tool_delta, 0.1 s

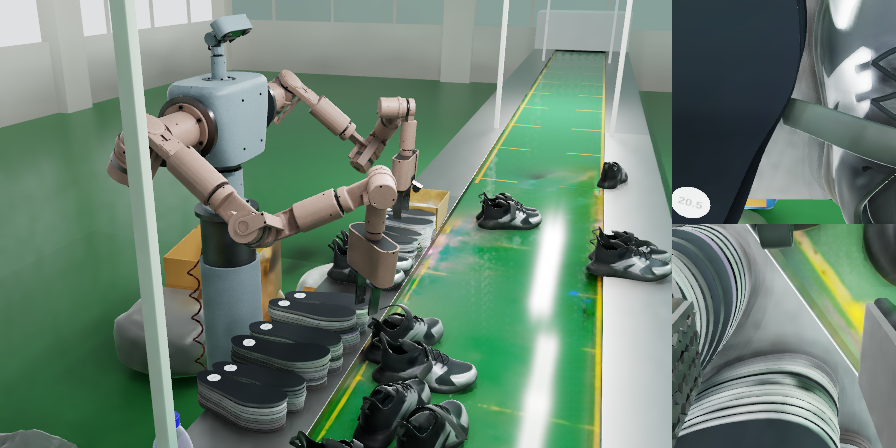R 72 745 1488, -7 99 12, 54 14 -83, 44. L 204 710 2069, -5 100 2, -35 0 -94, 81. Camera 890, 0 34 94, 100 0 0

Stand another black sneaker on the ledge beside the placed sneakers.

R546490502504498477499 L500500500500500500501
